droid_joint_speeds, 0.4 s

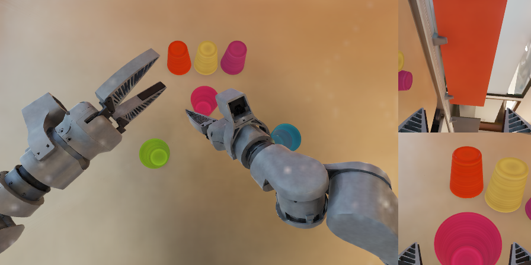R joints -45 -28 -38 -121 55 -55 -40, 498 12 83, 64 30 -71, 42 -91 0, 96. L joints 73 25 -14 -108 -123 49 7, 492 119 263, 70 -71 -7, 10 0 99, 85. Camera 298 61 626, 23 -5 -97, -4 -100 4

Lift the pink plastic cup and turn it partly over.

[0.06, 0.04, -0.05, 0.12, -0.04, 0.04, 0.05, 0.24, 0.00, 0.00, 0.00, 0.00, 0.00, 0.00, 0.00, 0.30]
